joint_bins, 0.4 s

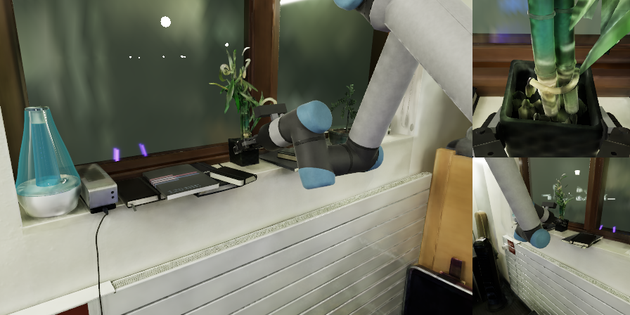R joints -191 -39 108 -222 -80 -5, 752 34 66, 90 0 -44, 0 -100 0, 61. Camera -20 620 312, 79 -56 -27, -58 -82 0

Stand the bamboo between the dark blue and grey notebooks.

128 131 125 128 128 128 62
